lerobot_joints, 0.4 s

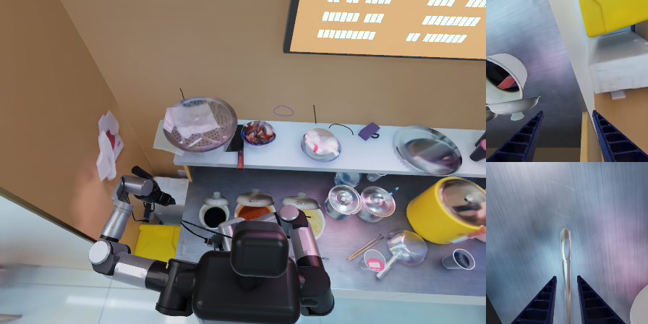R joints -83 -11 83 -103 -66 84 -59, 194 84 48, 2 9 -100, 99 -17 1, 27. L joints -23 81 -2 -94 92 88 -86, 378 398 199, 12 -20 -97, 30 94 -16, 63. Camera -96 19 1336, 54 2 -84, 5 -100 1
{"right_j1.pos": -82.7, "right_j2.pos": -11.4, "right_j3.pos": 82.8, "right_j4.pos": -103.3, "right_j5.pos": -66.2, "right_j6.pos": 84.0, "right_j7.pos": -58.5, "right_grip.pos": 26, "left_j1.pos": -23.3, "left_j2.pos": 80.6, "left_j3.pos": -2.4, "left_j4.pos": -94.1, "left_j5.pos": 92.2, "left_j6.pos": 88.2, "left_j7.pos": -86.4, "left_grip.pos": 61}

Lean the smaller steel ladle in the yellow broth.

{"right_j1.pos": -84.7, "right_j2.pos": -8.4, "right_j3.pos": 82.4, "right_j4.pos": -97.6, "right_j5.pos": -69.9, "right_j6.pos": 84.2, "right_j7.pos": -60.6, "right_grip.pos": 27, "left_j1.pos": -23.3, "left_j2.pos": 80.6, "left_j3.pos": -2.4, "left_j4.pos": -94.1, "left_j5.pos": 92.2, "left_j6.pos": 88.2, "left_j7.pos": -86.4, "left_grip.pos": 62}
